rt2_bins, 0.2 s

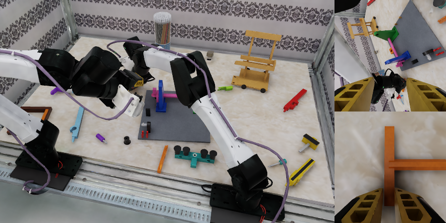R 413 164 14, 30 41 -86, 82 -58 1, 14. L 153 51 221, 65 -48 -59, -47 34 -81, 45. Camera -433 -181 755, 69 17 -70, 23 -97 -1

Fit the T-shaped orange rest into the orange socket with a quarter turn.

0 128 128 128 128 128 128 255 123 125 128 129 125 122 131
